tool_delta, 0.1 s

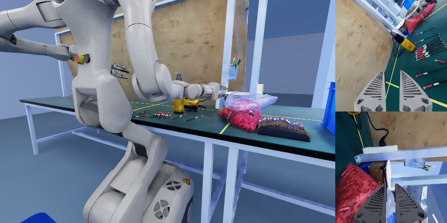R 359 79 986, 79 7 61, 10 -99 -2, 25. L -297 -32 1171, 83 37 42, -4 78 -62, 44. Camera 253, 0 20 98, 100 0 0

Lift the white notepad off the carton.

R499500510497500496499 L503496502498503505501
